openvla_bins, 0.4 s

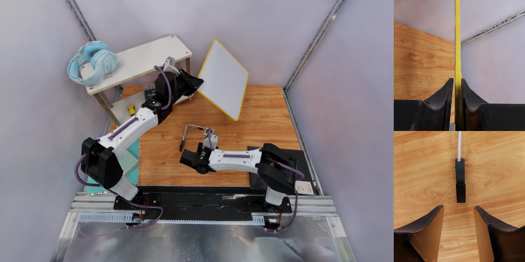R 50 127 854, 18 -27 95, 97 21 -12, 41. L 11 -215 720, 53 -68 51, 55 -19 -81, 6. Camera 861, -1 -51 -86

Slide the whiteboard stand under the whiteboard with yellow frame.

127 128 128 127 127 128 112 128 128 128 128 128 128 0
